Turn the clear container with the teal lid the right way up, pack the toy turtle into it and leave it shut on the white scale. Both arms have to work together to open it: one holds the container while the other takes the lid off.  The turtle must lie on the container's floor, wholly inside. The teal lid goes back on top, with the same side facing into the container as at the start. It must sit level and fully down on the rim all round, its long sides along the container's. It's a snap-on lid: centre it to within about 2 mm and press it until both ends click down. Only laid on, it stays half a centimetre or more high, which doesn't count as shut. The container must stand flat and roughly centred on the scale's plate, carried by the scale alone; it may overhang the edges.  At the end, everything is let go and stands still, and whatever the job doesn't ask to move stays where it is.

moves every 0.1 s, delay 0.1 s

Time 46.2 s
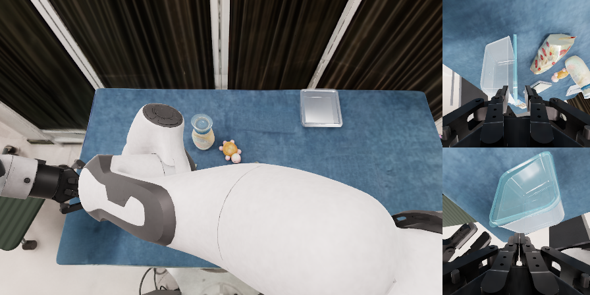C567 R436674285457586471575516436002e535556237 L423677295573568500521477595024e421548223

R499515501 L509509497
R499515501 L509509497
R499514501 L508509497
R500514501 L508508497
R500514501 L507507497
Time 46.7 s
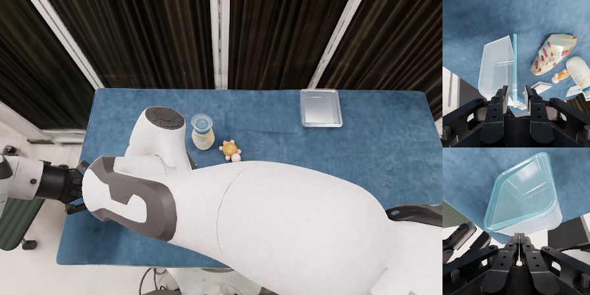C567 R436677285457585470575515435002e535557238 L425679295574568500520477595024e420548224

R501515501 L507507497
R500513501 L506506497
R500511501 L505505497
R500511500 L505504497
R500511500 L504504497
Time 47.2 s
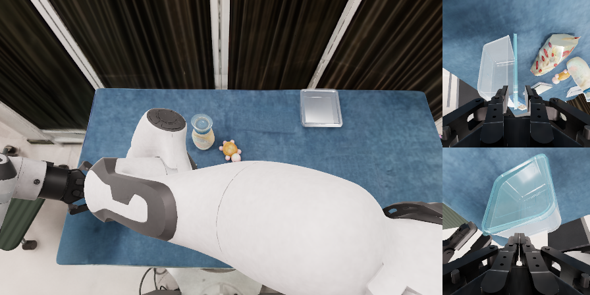C567 R436678285457586471575515435002e535557239 L425680295574568501520477595024e420549224

R500511500 L504504496501500501476
R500511500 L503502497501500501476
R500511499 L501500498500500501480
R499509498 L501499498500500501490
R499509498 L501499499500500501493
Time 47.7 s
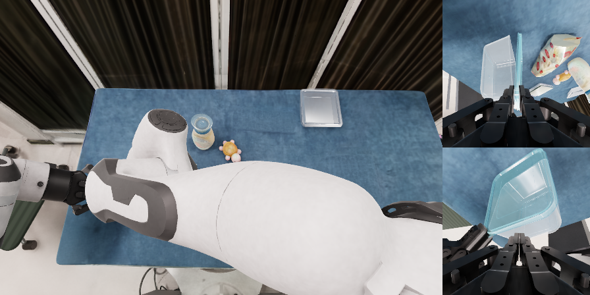C567 R437678285457586472575516436002e535557239 L426681295573568501520477595007e420549224

R499509498 L501499499500500501493
R499509498 L501499499500500500493
R499509498
R499509498
R499509498
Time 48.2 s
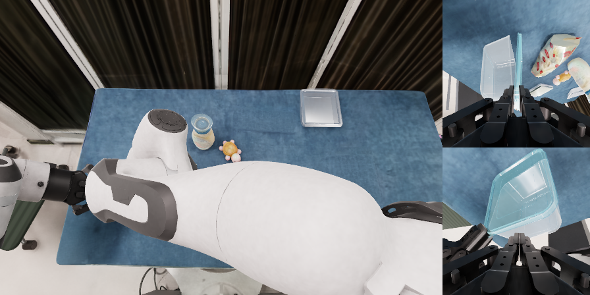C567 R437678285457586472575516436002e535557239 L427681295573569501520477595007e421548224

R499509498
R499509498
R499509498
R499509498
R499509498 L501498499
R499509498 L501497500
R499508498 L501495503
R499509498 L502493505
R499509498 L503491509
R499509498 L503490512
R499508498 L495483516
R499509498 L487477519
R498506498 L469472522
R497503499 L453470522
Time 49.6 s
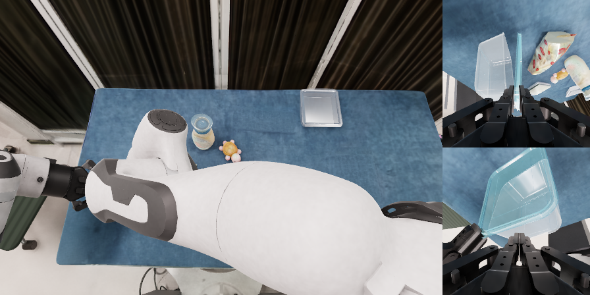C567 R437678285457586472575516436002e535557239 L426677298573568502521475595007e421548223

R496501499 L439472519
R494498500 L431476518
R495489500 L432481517497500499493
R495480500 L435486517497500498493
R498471506492505499499 L446491515496500498493
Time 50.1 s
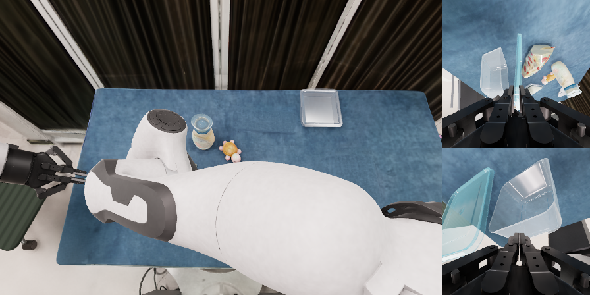C567 R436678285457586472575517436002e535557239 L406667303571570504520474595007e417549224

R503462511484510497499 L456494513496501498493
R508465519473516493536 L470498509496501498493
R512471527466520491536 L480499506496501498493
R512481530461521487534 L486500504496501498493
R509490531458521485525 L488500502497500499493
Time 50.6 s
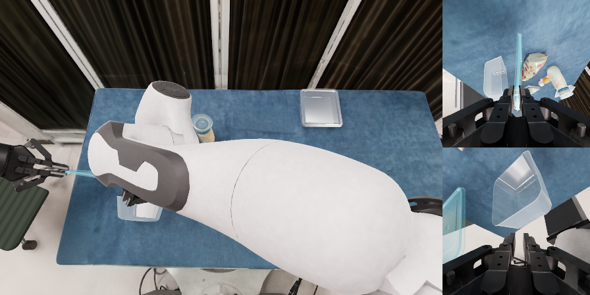C567 R440668290458579455563489423022e537560243 L398666306572569503520475595007e410551226

R505497530457519482517 L487500501497500499493
R503499529457518481508 L487499501497500500493
R502498530458515478500 L489499502
R502497530458513476500 L492500502
R502500530459511474500 L497501502
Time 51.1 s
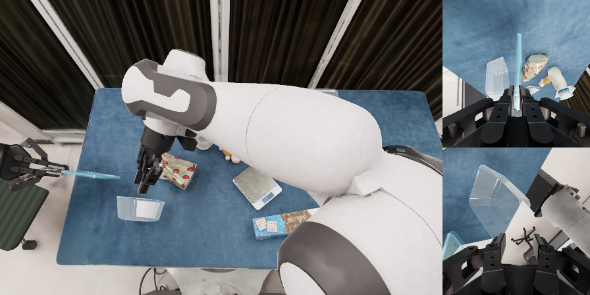C567 R446668298462557427535436431038e536575261 L394666306572569502520477595007e408552227

R502505529460509472500
R498513519464506473500 L502500500
R494518509468504474500 L502499500
R490518502476501481500
R489514498484500487500
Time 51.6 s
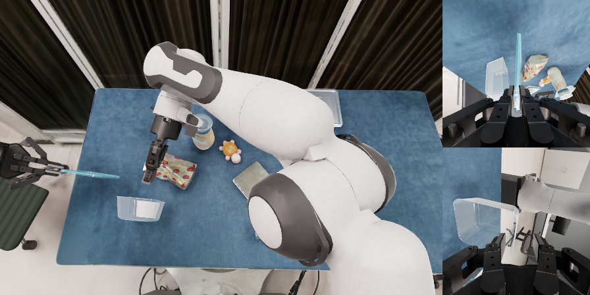C567 R448676301469533411503406465038e531597275 L395666307573568501520477595007e407552228

R490503501491500493500
R493492505495500496500
R496485507
R498482508
R499483507
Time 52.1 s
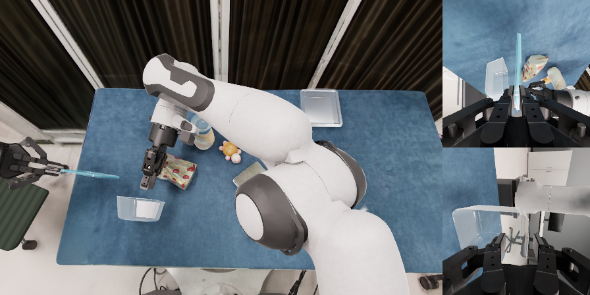C567 R446680300472529408497404471038e528606277 L394666307573568501520477595007e407552228

R499485506
R498488505
R498493503
R498497501 L501500498
L501500498
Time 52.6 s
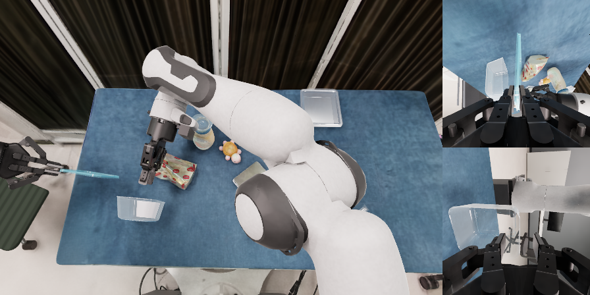C567 R446676302472528408497404472038e528606277 L394666307573569501520477595007e407552227

R499502499 L502501498
L502501498
L502501498
L501501499
hold
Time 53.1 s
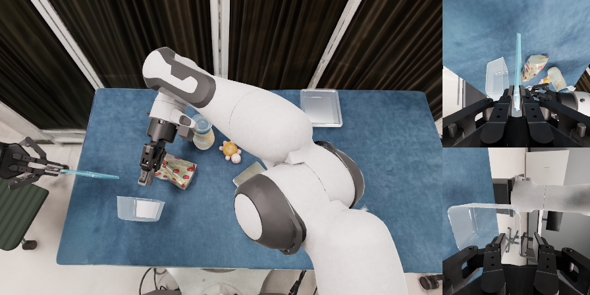C567 R446677301472527408497404473038e528607277 L395666306573569501520477595007e407552227

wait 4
R497502492
R494504484
R490508473
R487512463501499500500
R489511463
R492508465503499501500
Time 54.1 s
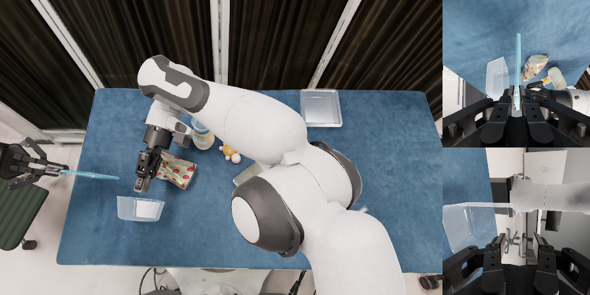C567 R442680294473525407496403475038e526606276 L395666306573569501520477595007e407552227

R497503476503500502500
R501500485503501502500
R504498492503501502462
R504499494503501502462
R504499495503501502465
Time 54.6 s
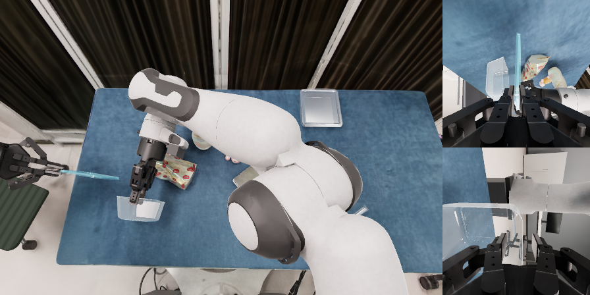C567 R440681289474526407496403474026e525602275 L395666306573569501520477595007e407552227

R504500496503501502474
R504500496502501502483
R504500496502501502493
R504501495
R504501494
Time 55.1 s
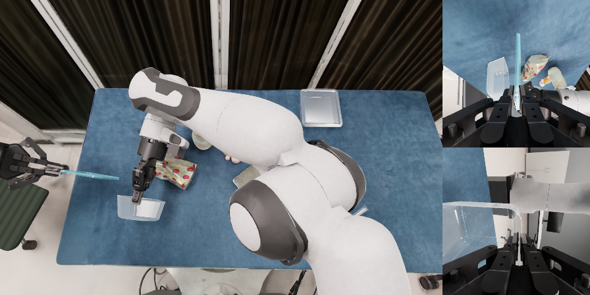C567 R440681289472527408497404472004e526600274 L395666306573569501520477595007e407552227

R502491495
R500481496
R499463496504500500497
R499447496508500498497
R515441496515501496497
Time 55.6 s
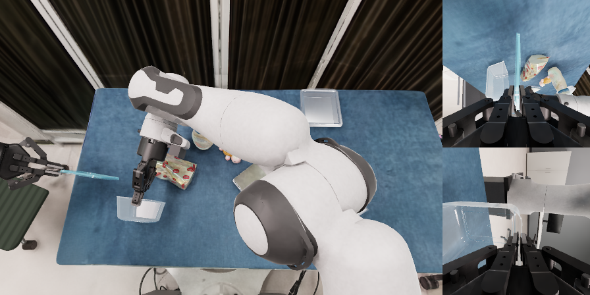C567 R441674288472530409498405470004e529592270 L395666306573569501520477595007e407552227

R532441497521502493497
R554461497529503490497
R573481497534503488497
R584500495539503488497
R587510493541504488497
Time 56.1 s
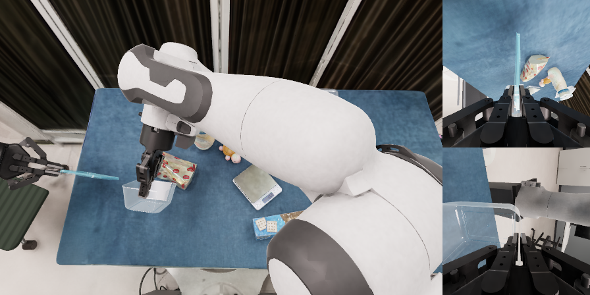C567 R456661290473561426489421439004e536567252 L394666306573569501520477595007e407552227

R586516492543504489497
R585516492544505489497
R583516494543505490497
R581515497542505491497
R579515501540505493497
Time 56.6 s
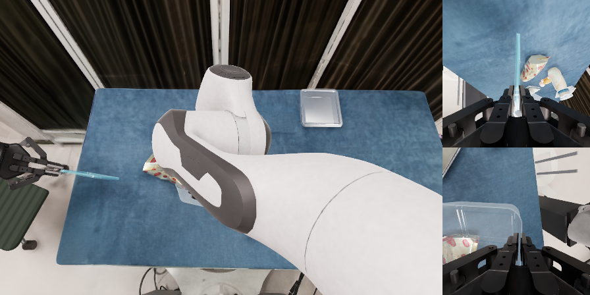C567 R487669291479593470475465410004e545549219 L395666306573569501520477595007e407552227

R577514505538505494497
R573518509533504495497
R568521512529503495497
R547532512521502497497
R526542511514501499497
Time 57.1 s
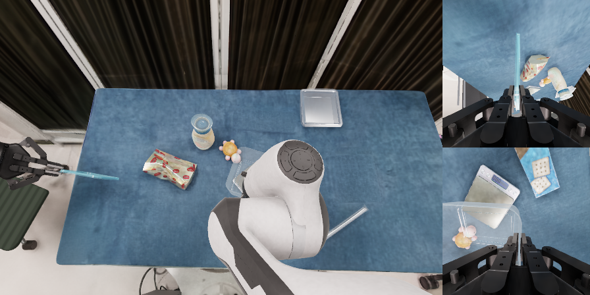C567 R517679293485598514468508406004e549546200 L395666306573569501520477595007e407552227

R505541510507500500497
R492539511
R484528513
R482517515
R482508517
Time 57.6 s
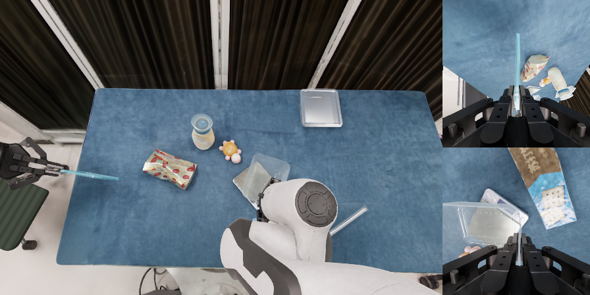C567 R523691291487597520468515407004e549546208 L395666306573569501520477595007e407552227

R482503518
R482501518499500503497
R482501517499500503497
R483502515
R487502512
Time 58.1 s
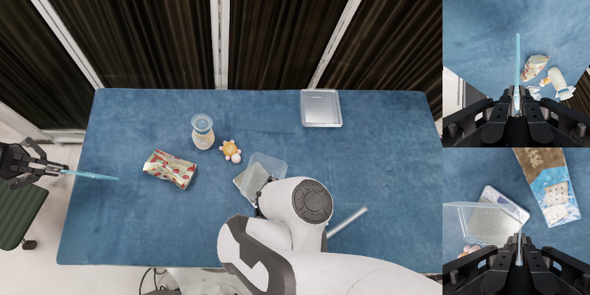C567 R520691294486597520468515407004e548547212 L395666306573569501520477595007e407552227

R492502508
R497501504
hold
R500498498
R500497497
